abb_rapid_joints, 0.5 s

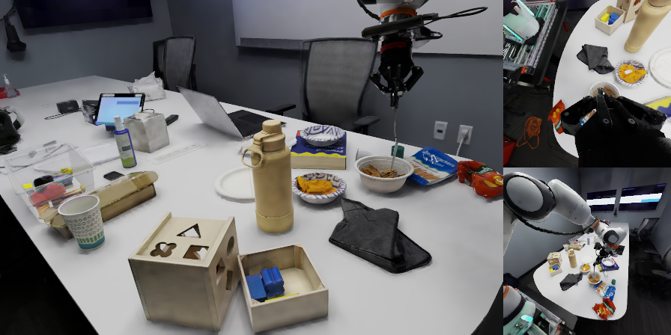R joints -22 37 -17 -92 22 95 31, 469 -275 240, -28 50 -82, 96 22 -19, 4. Camera 99 554 491, 68 -60 -43, -69 -72 -9
MoveAbsJ [-22.3,37.5,-17.4,-91.9,21.8,94.6,31.5], vmax, fine, tool0;
g_MoveTo 4.3;

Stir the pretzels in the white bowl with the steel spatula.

MoveAbsJ [-17.7,31.5,-16.7,-102.8,23.5,99.6,34.2], vmax, fine, tool0;
g_MoveTo 0.1;
